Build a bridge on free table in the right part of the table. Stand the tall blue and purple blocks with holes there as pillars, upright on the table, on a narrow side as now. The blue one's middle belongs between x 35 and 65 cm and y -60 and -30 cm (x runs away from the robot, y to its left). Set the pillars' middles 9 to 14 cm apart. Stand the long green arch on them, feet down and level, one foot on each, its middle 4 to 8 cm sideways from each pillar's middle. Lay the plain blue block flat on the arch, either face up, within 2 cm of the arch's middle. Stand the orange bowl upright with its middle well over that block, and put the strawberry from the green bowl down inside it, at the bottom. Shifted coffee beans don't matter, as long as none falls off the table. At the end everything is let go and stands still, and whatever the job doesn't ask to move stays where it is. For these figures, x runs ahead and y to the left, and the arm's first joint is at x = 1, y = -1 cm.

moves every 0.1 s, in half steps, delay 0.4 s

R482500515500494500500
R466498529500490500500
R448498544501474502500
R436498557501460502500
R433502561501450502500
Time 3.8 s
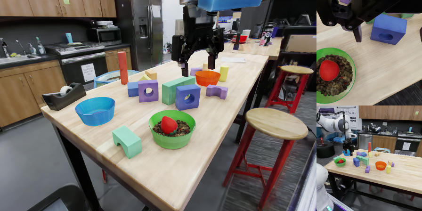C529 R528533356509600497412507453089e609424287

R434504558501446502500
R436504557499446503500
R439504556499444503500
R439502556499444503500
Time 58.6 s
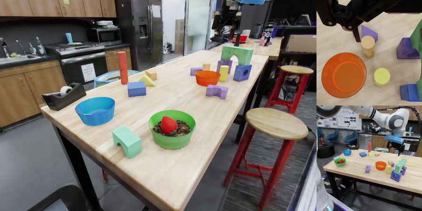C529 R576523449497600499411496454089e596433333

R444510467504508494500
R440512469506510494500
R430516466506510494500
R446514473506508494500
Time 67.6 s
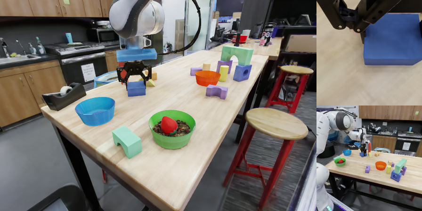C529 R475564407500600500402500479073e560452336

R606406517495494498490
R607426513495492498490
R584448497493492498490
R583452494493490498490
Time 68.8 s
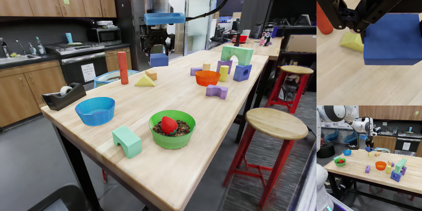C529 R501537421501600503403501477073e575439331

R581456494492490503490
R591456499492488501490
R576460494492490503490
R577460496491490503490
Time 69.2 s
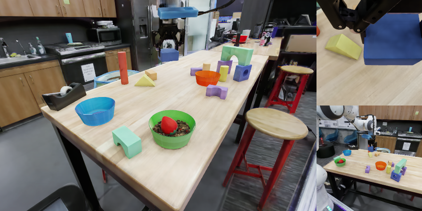C529 R511533426501600503403502474073e580436330

R579462495491490503490
R587460498492488503490
R570464494492490503490
R573464495492490503490
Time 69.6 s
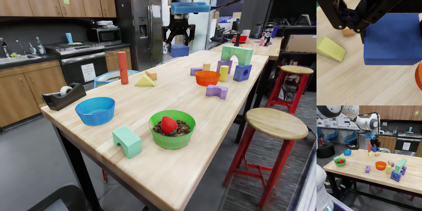C529 R523529430501600504404502472073e584434329

R575464496493490505490
R585462499493488505490
R570466494491490505490
R573466495491490505490
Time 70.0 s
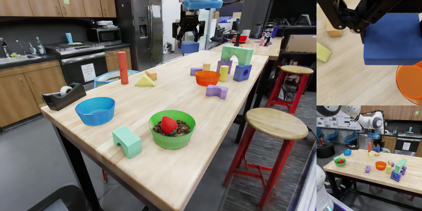C529 R534526434502600503405503469073e587433328

R573466497491490505490
R582466502493488505490
R565468498493490505490
R566468500493490505490
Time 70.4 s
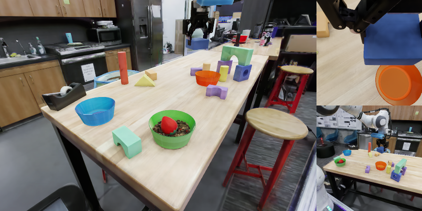C529 R545524438502600503406503466073e590432328

R569466503493490505490
R577466508493488505490
R562466505493490505490
R564468507494490506490
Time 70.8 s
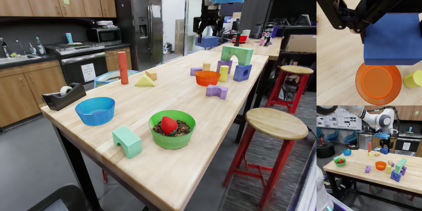C529 R557522442502600503407503463073e592432328

R565472510494490506490
R576474515494488506490
R559476511493490505490
R560482514491490505490
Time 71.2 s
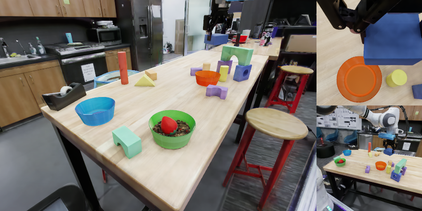C529 R568520445503600503408503461073e595432329

R562486520491492505490
R573490525493492505490
R559490521494492506490
R556498520494492506490
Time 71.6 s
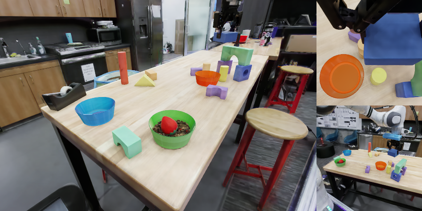C529 R579518449502600503409503458073e597432330

R547504517494494506490
R544506516494494506490
R540506515494494506490
R526500512496494506490
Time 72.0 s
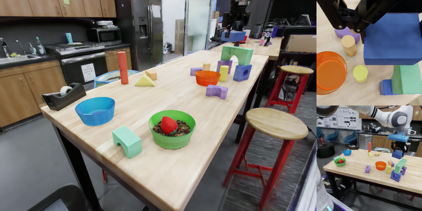C529 R590518453503600502410503457073e598433332

R513504508496494506490
R502506506496494506490
R497508503498496507490
R497508503498496507490
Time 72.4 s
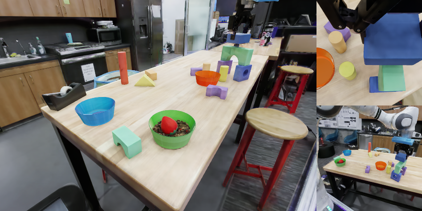C529 R598521455503600501410503456073e599434335

R499508504498496507490
R501508502498496507490
R501508502498496507490
R500504500500496506490
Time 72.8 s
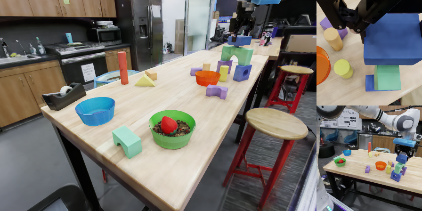C529 R600524456503600500411503455073e599436337

R498500501501496508490
R497494499501496508490
R499492496498496507490
R498492494498496507490
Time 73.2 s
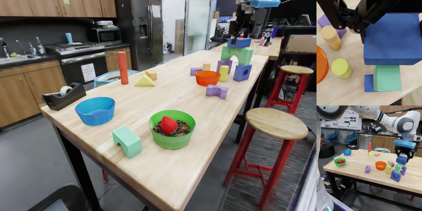C529 R600526456503600500411503455073e599436338

R498494494498496507490
R498494494498496507490
R498494494
R496494495
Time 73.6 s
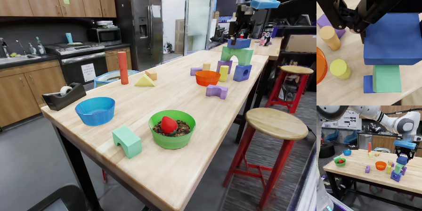C529 R600527457503600500411503455073e599437339

R495494493
R494494494
R495492493
R499494496
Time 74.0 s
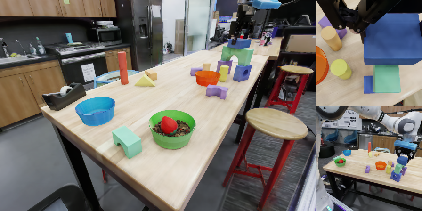C529 R601527457500600500411500454073e599437339

R501494497
hold
hold
hold
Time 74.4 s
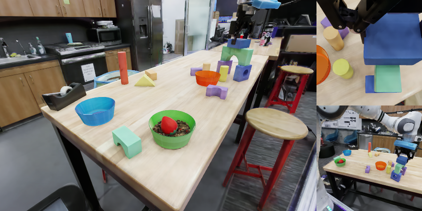C529 R600527456499600500412499453073e600436339

hold
hold
R500504500
R501508502
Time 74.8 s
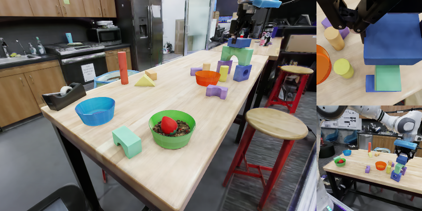C529 R600526456499600499411499453073e600436338

R501508502501500497516
R501508502501500497516
R501508502501500497516
R503508501501502497509
R503508501
R503508501
R503508501
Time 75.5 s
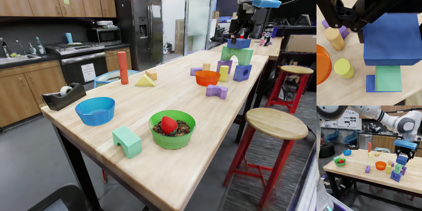C529 R600526456499600499412499453084e600436338

R503506503
R501504504
R501502504
hold
R501478502
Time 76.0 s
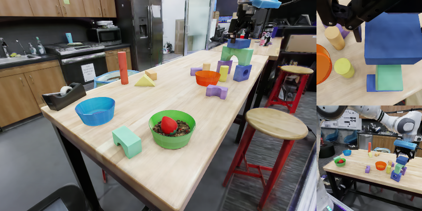C529 R600527456499600499411499454089e600436338

R500458500
R487428492
R474406482
R450416463499498498500
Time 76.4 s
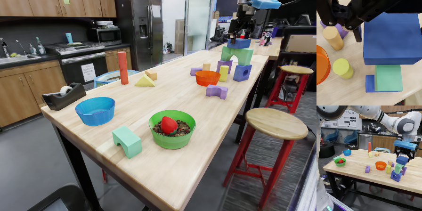C529 R600527456500600500411500454089e600436338

R432436448499496496500
R430462442499496496500
R430492436498496494500
R432510431499496492500
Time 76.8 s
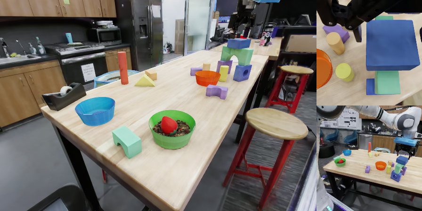C529 R598520457501600502411501454089e599435336

R432520431501496491500
R451514447502496495500
R451518447502496495500
R451522447504496494500
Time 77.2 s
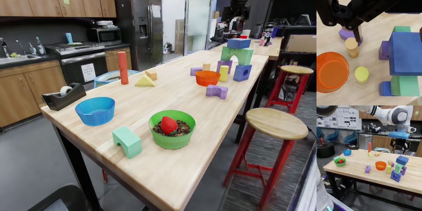C529 R587514451503600502412504452089e598432331

R444530444506496494500
R455522452505496496500
R454526451504496494500
R454530451504496494500
